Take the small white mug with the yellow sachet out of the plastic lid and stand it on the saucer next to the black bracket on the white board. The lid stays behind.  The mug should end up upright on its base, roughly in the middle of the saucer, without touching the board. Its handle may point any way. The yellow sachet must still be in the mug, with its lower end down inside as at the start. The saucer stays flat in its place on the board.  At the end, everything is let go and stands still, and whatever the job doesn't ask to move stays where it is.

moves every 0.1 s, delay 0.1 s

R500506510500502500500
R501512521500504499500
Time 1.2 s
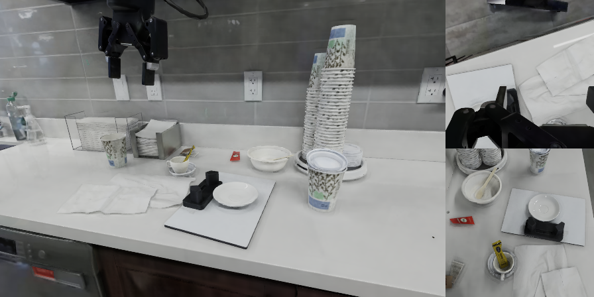C520 R456514364483598496416488553088e367441304

R501522539500508498500
R501531554500511497500
R501538565499515496500
R501542569499517496500
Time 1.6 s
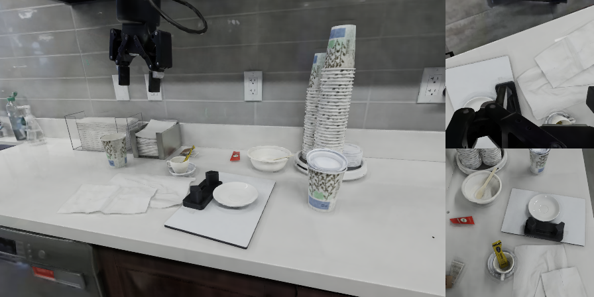C520 R457521376485599497420490559088e370441309

R502543571499520495500
R503542571500521495500
R503541570500522495500
R503540570500523495500
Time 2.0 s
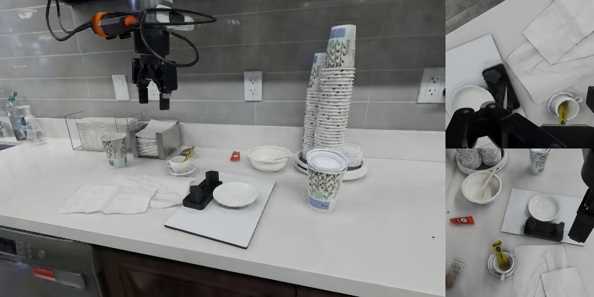C520 R457532394490599498430494571088e375442317

R505540570500523495500
R506541571500523495500
R506543568500521496500
R506544565499519496500
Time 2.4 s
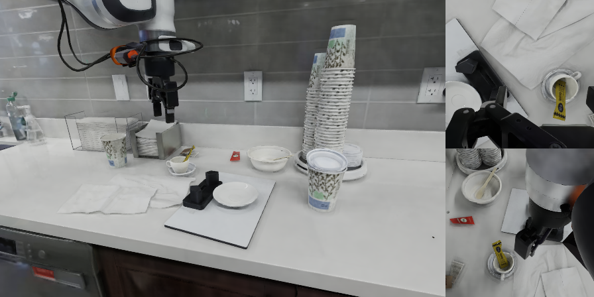C520 R457544414496600500446497584088e381444329

R506544557499516497500
R507543550499514497500
R507540539499510498500
R507537530500507498500
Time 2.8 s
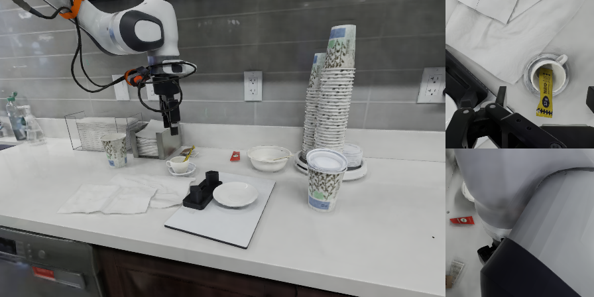C520 R457559431498600500459499591088e388450342

R507531520500505499500
R505526513500503499500
R503516508
R502508506
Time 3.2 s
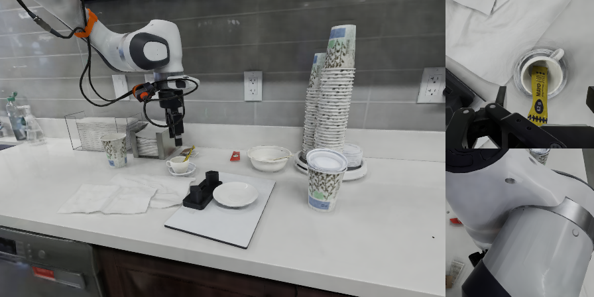C520 R458567435499600500461500592088e391454348

R501502505
R500499505
R500499504
R499500504
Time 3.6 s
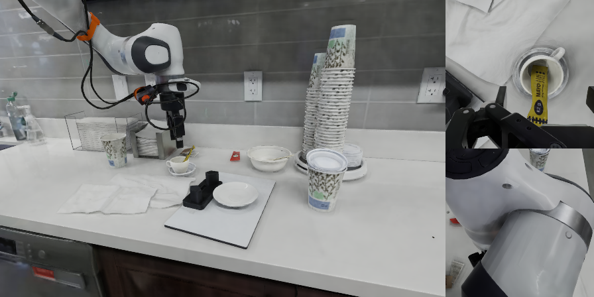C520 R459568436499600500462500592088e391454349

R499500503
R500501502
hold
hold
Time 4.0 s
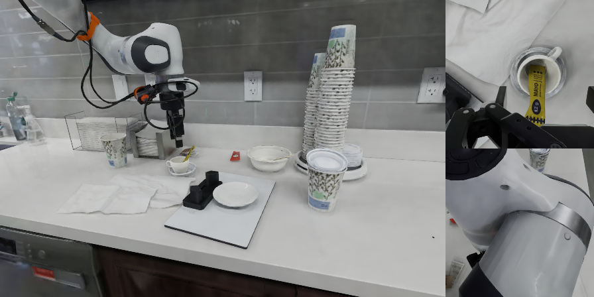C520 R459568436499600500463500593088e391454349

hold
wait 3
R500509500
R501519500
R500529500
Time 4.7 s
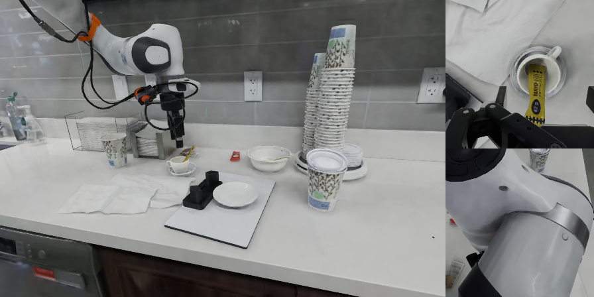C520 R459569437500600500463500593088e392455350

R500535499
R499534498
R498531498
R498525498
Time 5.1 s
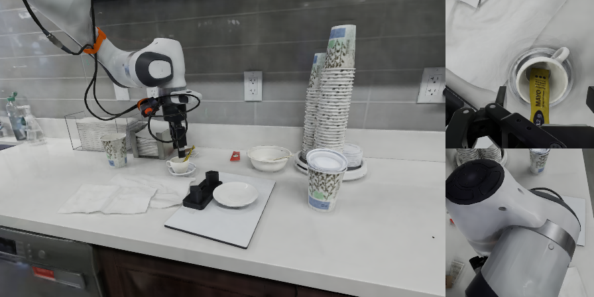C520 R460579437500600500463500593088e394458353

R497520498
R497515498
R496511498
R496506498
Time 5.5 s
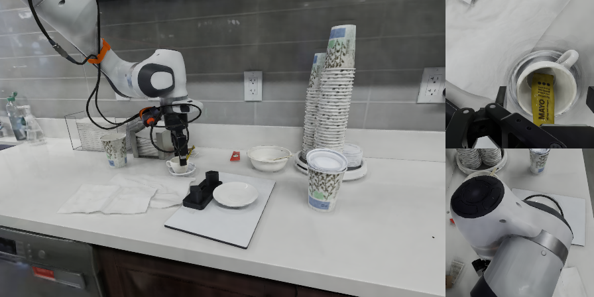C520 R460585437500600499463501593088e395460356

R496503498
R496501498
R496500498
R496500498
R496500498
